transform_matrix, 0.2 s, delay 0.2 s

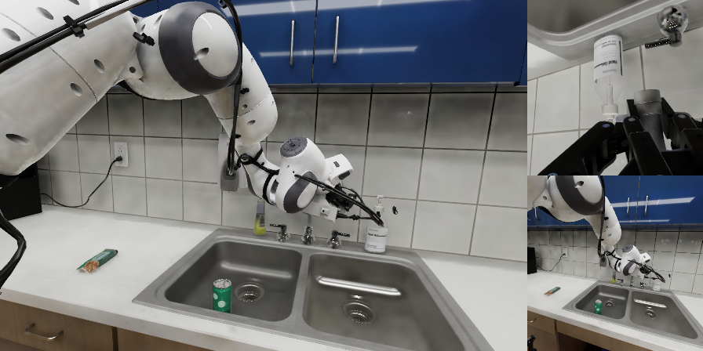R 746 -405 213, 71 -41 -57, 49 87 -1, 23. Camera -101 -347 432, 96 24 -15, 25 -97 3
matrix: -0.502 0.492 0.711 0.746 0.275 0.871 -0.408 -0.405 -0.820 -0.009 -0.573 0.213; gripper: 0.023

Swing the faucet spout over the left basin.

matrix: -0.505 0.491 0.710 0.717 0.282 0.871 -0.401 -0.330 -0.816 -0.002 -0.578 0.215; gripper: 0.000
